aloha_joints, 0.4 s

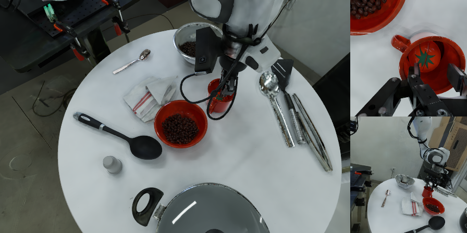R joints 9 54 -3 -87 4 142 -32, 696 73 90, 0 0 -100, -60 80 0, 39. Camera 812 -285 579, -30 34 -89, 75 67 0
[0.150, 0.945, -0.056, -1.517, 0.066, 2.474, -0.566, 0.47]

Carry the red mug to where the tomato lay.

[0.204, 0.858, -0.064, -1.637, 0.072, 2.499, -0.525, 0.48]
